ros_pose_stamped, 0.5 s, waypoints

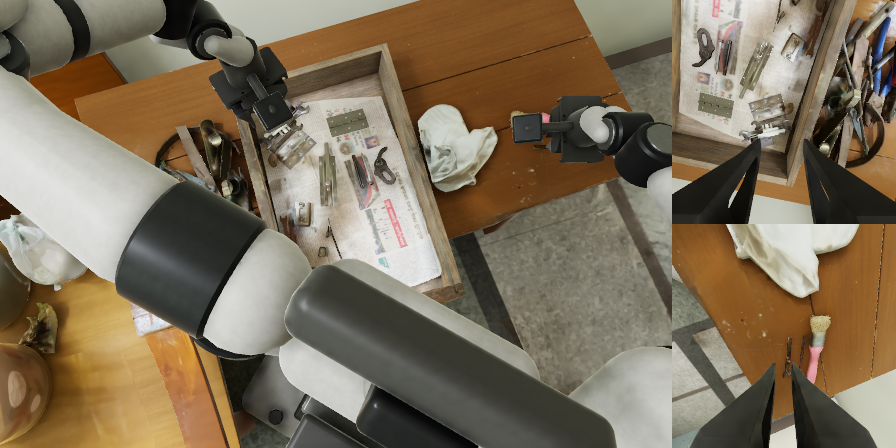R 474 -92 120, 16 17 -97, 83 50 22, 15. L 251 342 176, -11 -23 -97, -87 49 -1, 40. Camera -19 54 912, 22 13 -97, 49 -87 0
right_pose: {position: {x: 0.4737, y: -0.0919, z: 0.1203}, orientation: {x: 0.485, y: 0.867, z: 0.114, w: 0.026}}
right_gripper: {position: 0.0152}
left_pose: {position: {x: 0.2511, y: 0.3416, z: 0.1759}, orientation: {x: 0.499, y: -0.857, z: 0.071, w: 0.108}}
left_gripper: {position: 0.0404}

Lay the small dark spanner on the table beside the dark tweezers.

finished: true
